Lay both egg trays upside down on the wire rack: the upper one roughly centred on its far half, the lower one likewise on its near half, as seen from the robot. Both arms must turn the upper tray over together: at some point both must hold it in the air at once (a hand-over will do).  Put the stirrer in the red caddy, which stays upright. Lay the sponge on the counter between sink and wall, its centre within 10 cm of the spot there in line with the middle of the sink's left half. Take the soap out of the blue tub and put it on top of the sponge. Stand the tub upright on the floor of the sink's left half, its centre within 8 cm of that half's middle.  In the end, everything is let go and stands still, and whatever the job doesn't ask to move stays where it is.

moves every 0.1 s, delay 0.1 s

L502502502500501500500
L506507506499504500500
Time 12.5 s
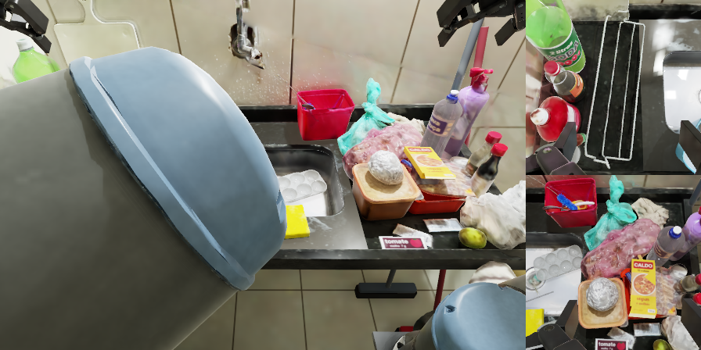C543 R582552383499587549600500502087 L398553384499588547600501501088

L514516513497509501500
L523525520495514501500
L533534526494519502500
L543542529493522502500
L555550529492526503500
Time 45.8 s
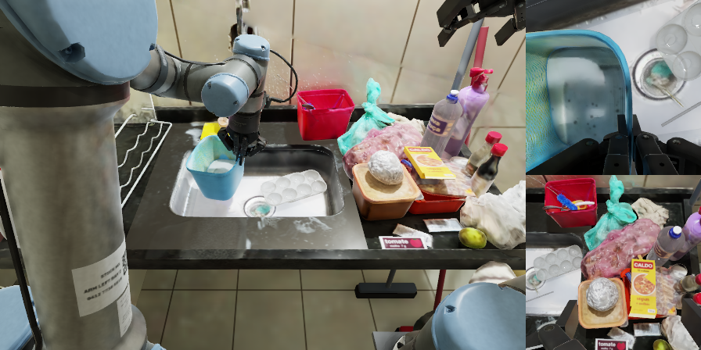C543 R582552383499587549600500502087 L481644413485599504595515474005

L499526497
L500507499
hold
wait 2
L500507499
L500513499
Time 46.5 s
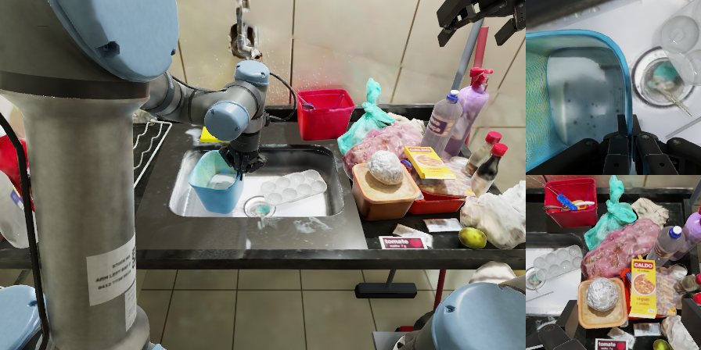C543 R582552383499587549600500502087 L481654413485599504595515474005

L500518499
L500513499
L500509499
L500507500
L500508499
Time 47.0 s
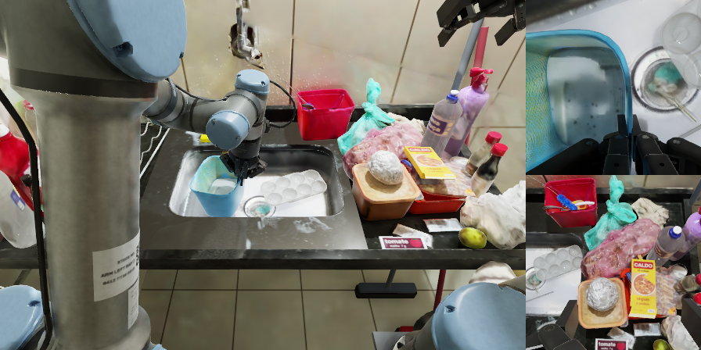C543 R582552383499587549600500502087 L481659412485599504595515474005

L500507499
L500505499
L500504499
L500503499
L500502499
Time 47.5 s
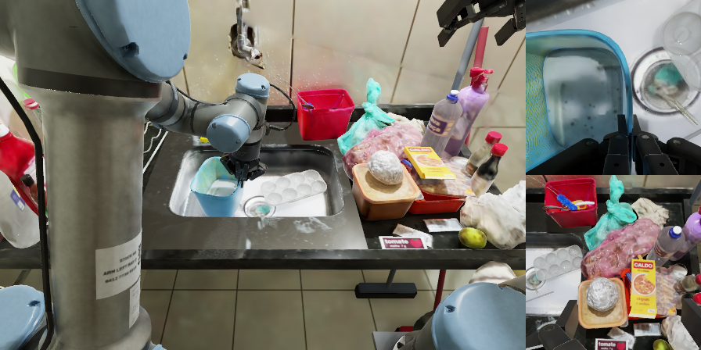C543 R582552383499587549600500502087 L481661413485599504595515474005

L500502499500500500519
L499502499500500500519
L499501499500500500519
L500500500500500500509
L500494500
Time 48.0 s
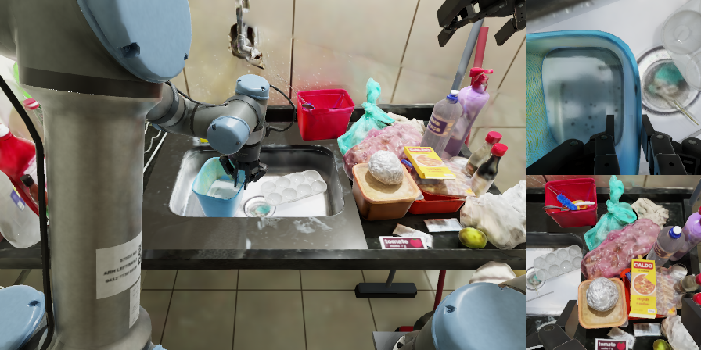C543 R582552383499587549600500502087 L481662412485599504595515474024

L500488500
L500488501
L500487501
L500486501
L500487501
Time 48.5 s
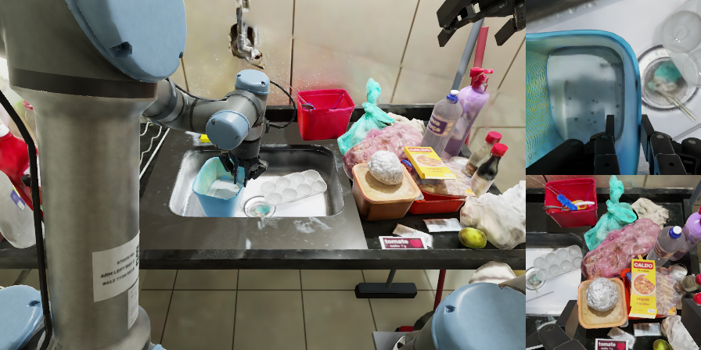C543 R582552383499587549600500502087 L481658412485599503595515474024

L500488501501500500521
L500487501501500500521
L500482501500500500520
L501484501500500500508
L501490501
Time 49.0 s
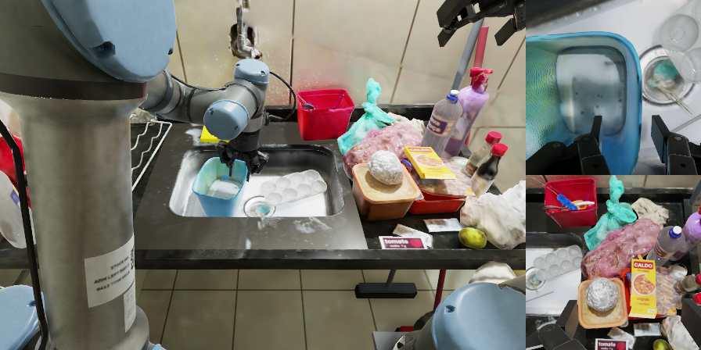C543 R582552383499587549600500502087 L481652412485599503595515474045

L501496501
hold
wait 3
L501495499501499500500
L503485496503497499500
L505469491507494497500
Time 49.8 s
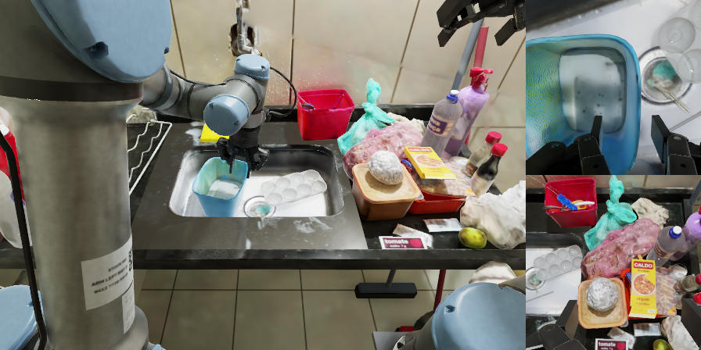C543 R582552383499587549600500502087 L482649412485599505596516475045

L508454485510491494500
L510441479513489491500
L511432472515487489500
L510426465516485487500
L509424458517484485500
